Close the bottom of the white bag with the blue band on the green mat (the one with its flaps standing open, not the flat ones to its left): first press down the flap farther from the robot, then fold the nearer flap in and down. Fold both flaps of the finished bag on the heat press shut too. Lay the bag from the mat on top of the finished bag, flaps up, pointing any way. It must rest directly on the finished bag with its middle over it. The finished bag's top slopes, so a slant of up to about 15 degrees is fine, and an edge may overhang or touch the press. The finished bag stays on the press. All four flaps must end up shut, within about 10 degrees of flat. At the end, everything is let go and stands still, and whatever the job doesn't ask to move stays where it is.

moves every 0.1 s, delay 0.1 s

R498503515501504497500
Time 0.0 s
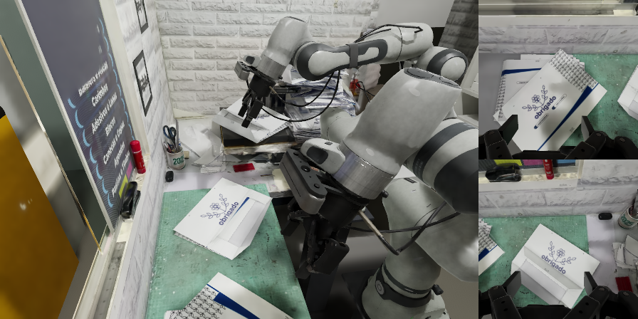C534 R502601468454588490487504599088e652553475 L524602332456589493486501599088e667553372

R497505530502508495500
R495506539503510493500
R496502522502506496500
R497502520502505496500
R497504527502508496500
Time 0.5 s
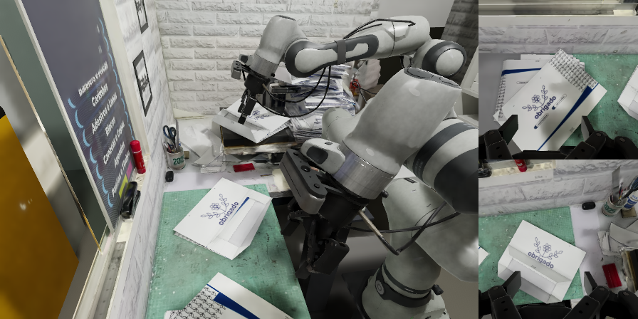C534 R501603480460592498499502600088e646547470 L524602332456589493486501599088e667553372

R496506539503510494500
R496503523502505496500
R496502520502505496500
R498504527502508495500
R495506539503510493500
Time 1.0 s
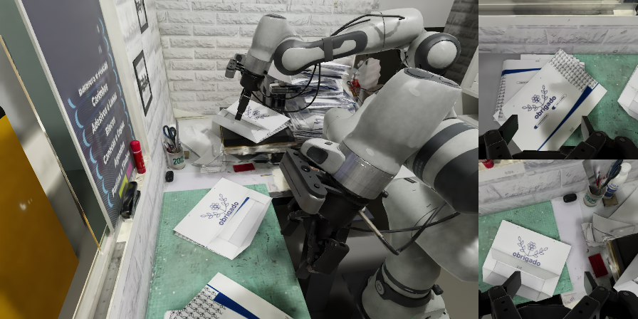C534 R500606496469595507515497599088e638540467 L524602332456589493486501599088e667553372

R495503523502506496500
R496502520502505496495
R499503526502508495495
R496506538503510493500
R494503523502505496500
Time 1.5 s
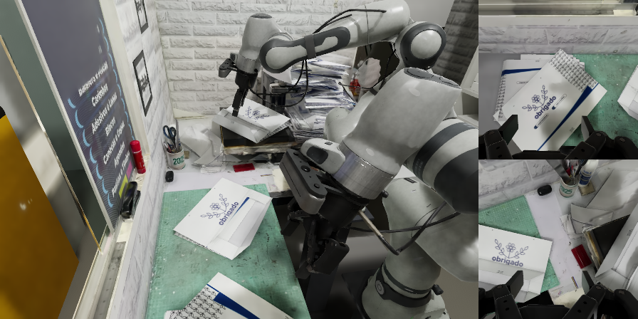C534 R498609512480597514528492596083e626534465 L524602332456589493486501599088e667553372

R497503520502505496500
R499503527502508496500
R496506538503510493500
R494504523502506496500
R496502520502506496500
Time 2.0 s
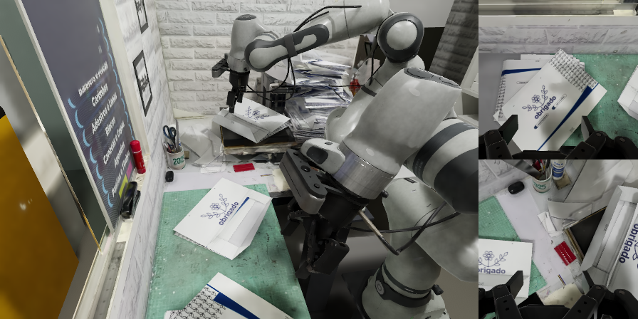C534 R496612525491598520539485591083e612528466 L524602332456589493486501599088e667553372

R499501527502508496500
R496505538503509493500
R494505523502505495500
R496504520502506496500
R499503526502508496500
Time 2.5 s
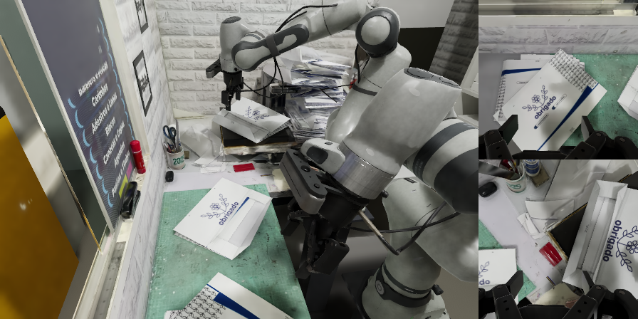C534 R495613537501597524549479585083e599526470 L524602332456589493486501599088e667553372

R497507538503509494500
R494507523502505496500
R496507519502505496494
R499508524502507496494
R496515535502509494500
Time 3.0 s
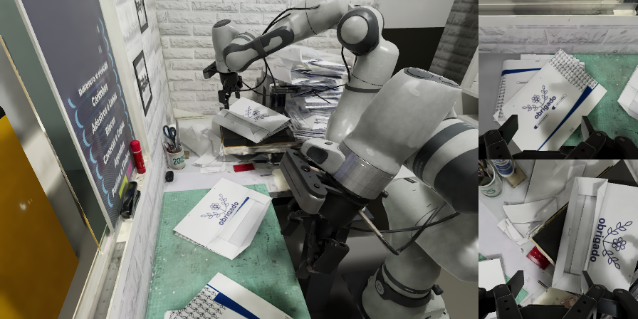C534 R495617551512596527557471577077e587526474 L524602332456589493486501599088e667553372

R494511522501505496500
R496510518501504497500
R499511521502506497500
R498519529502507495500
R494515520501504496500
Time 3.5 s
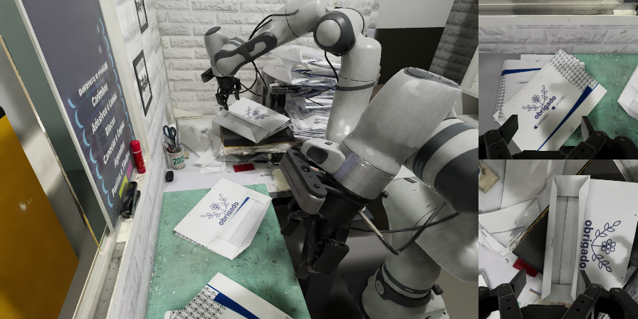C534 R494626565523594527563465569077e575528479 L524602332456589493486501599088e667553372

R495508513501503498500
R500505512501503499500
R500510514501503498500
R497511513501503498500
R496506509
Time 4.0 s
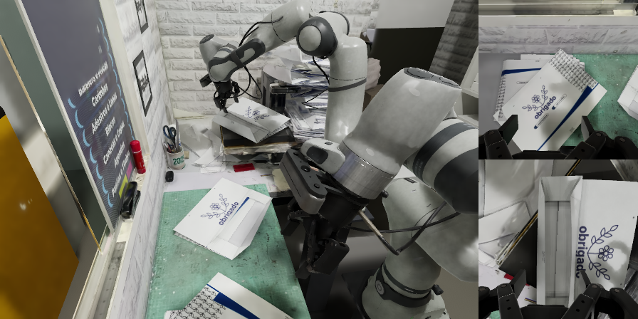C534 R493630570527593527566462565077e566531483 L524602332456589493486501599088e667553372

R498503507501502499500
R500504506
R499505506501501499500
R499504507501501499500
R499504507500502499500
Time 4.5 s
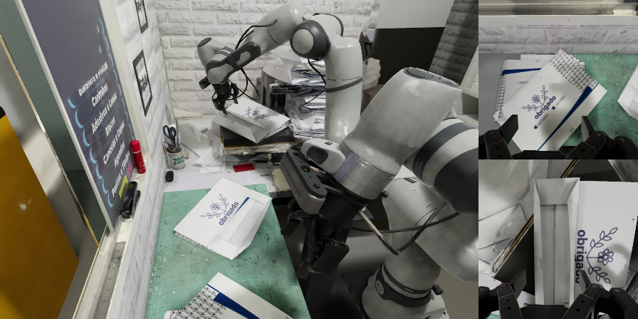C534 R492633574529592527567460563077e562533485 L524602332456589493486501599088e667553372

R499502504
hold
hold
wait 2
R505513502
R510527505
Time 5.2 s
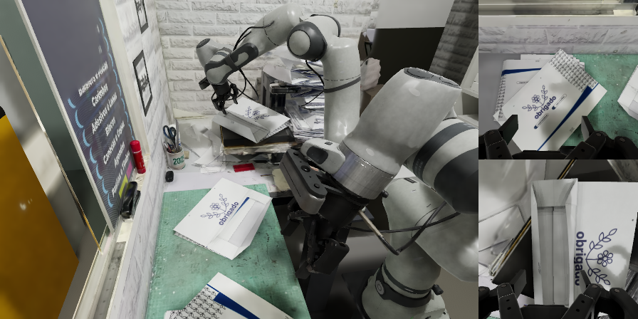C534 R492634575530592527567460562077e561534486 L524602332456589493486501599088e667553372

R510529506
R508525507501499500492
R506519504501500500492
R507521504501500500494
R504515504
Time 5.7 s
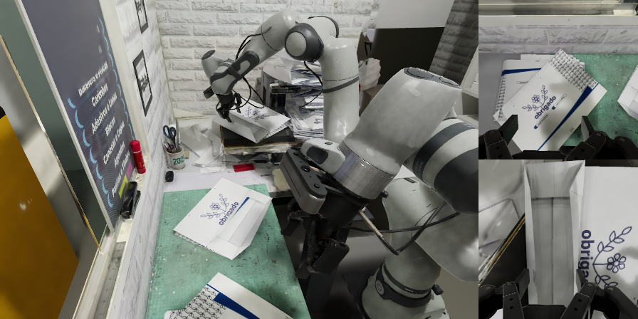C534 R497648577530592526567460562069e559535488 L524602332456589493486501599088e667553372

R501510503501500500481
R500509501501500500481
R500510502500500500484
R502509503500500500484
R503506504500500500491
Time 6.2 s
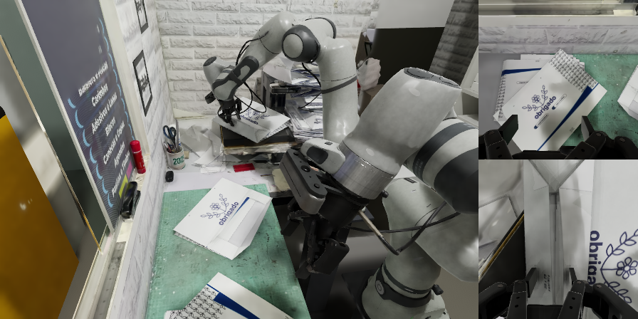C534 R498652578531591527567459562048e558536489 L524602332456589493486501599088e667553372

R503506504500500501493
R501505503
R502505504501500500494
R502505504501500500494
R502505504
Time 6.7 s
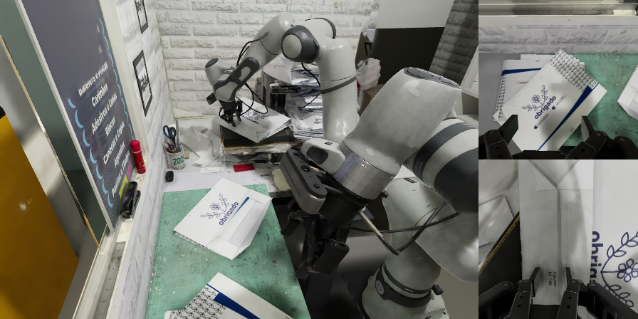C534 R499654579530592527567460562037e557537490 L524602332456589493486501599088e667553372

R501503503
R501501501
R501502501
R501502501
R501502501
R501501501
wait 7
R496483495500500500508
R491466490499499500508
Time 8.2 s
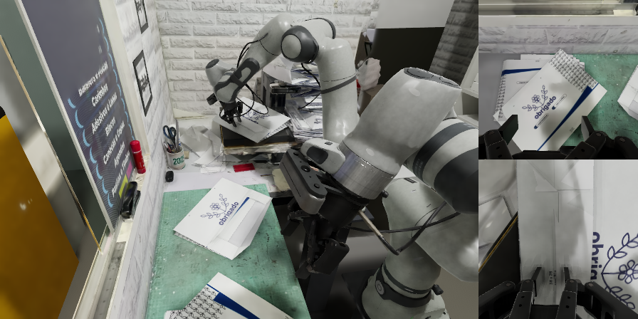C534 R499654579530591527567460562036e558536489 L524602332456589493486501599088e667553372

R490464476498493499509
R492478466497488499500
R497496472498490500500
R499498475498489500500
R498495472497486499500
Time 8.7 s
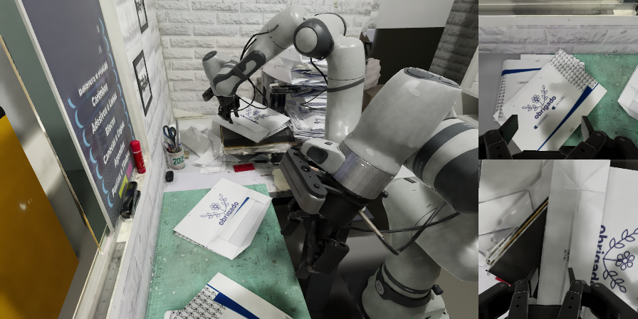C534 R496644567526592529555461574046e566531483 L524602332456589493486501599088e667553372

R497497472498489500500
R498497472498489500500
R499498472497486500500
R498498473498489500500
R498498472498489500500
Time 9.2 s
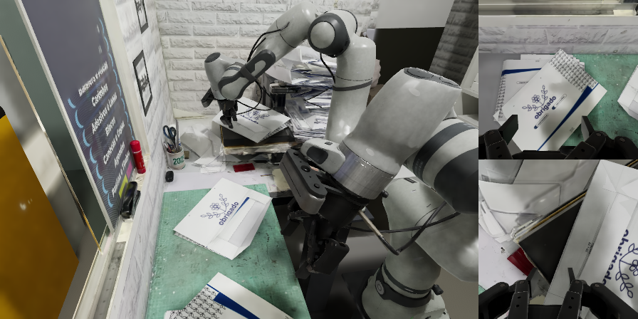C534 R494644553520593530538465586046e573529479 L524602332456589493486501599088e667553372

R498500472497486499500
R498500474498489500500
R499500472498490500505
R498501472497487500505
R497503473497489500500
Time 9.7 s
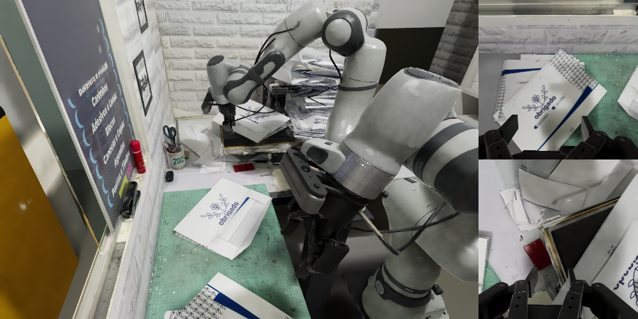C534 R493645540514594530517468593049e580527475 L524602332456589493486501599088e667553372

R498503473498489500500
R498504471497486500500
R498504472498489500500
R499504473497489500500
R497506473497486500500
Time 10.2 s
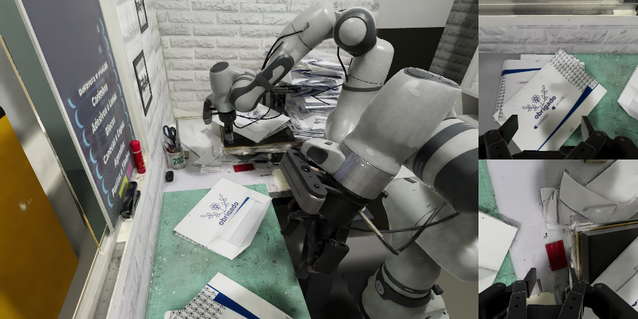C534 R492648525508596528494472596051e586526472 L524602332456589493486501599088e667553372

R497507472497489500500
R499507472498489500500
R497508472497487500500
R498509473497489500500
R499508473497489500505
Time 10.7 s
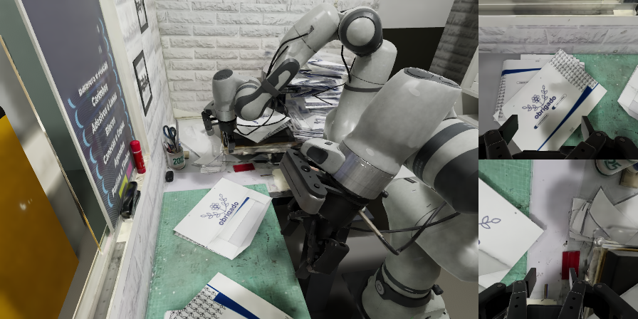C534 R491653509502597524472477593051e588526471 L524602332456589493486501599088e667553372

R497507472497486500505
R498508471498489500500
R498509472498489499500
R496509472497487499500
R497509473497489500500
